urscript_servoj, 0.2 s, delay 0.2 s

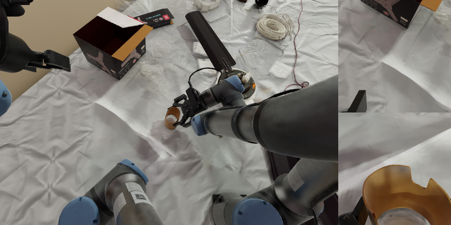R joints -69 -111 -134 -17 147 276, 383 -11 75, -22 81 -54, 96 28 4, 78. L joints -44 -54 -111 -84 71 40, 373 318 409, 47 2 -88, 2 -100 -1, 87. Camera 70 -3 750, 45 0 -89, 1 -100 0
servoj([-1.2110, -1.9411, -2.3317, -0.2905, 2.5622, 4.8249]) # right
rq_move(28) # right
servoj([-0.7721, -0.9361, -1.9459, -1.4589, 1.2403, 0.6978]) # left
rq_move(2) # left

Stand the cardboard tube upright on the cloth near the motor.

servoj([-1.2106, -1.9547, -2.3330, -0.2761, 2.5620, 4.8254]) # right
rq_move(146) # right
rq_move(171) # left
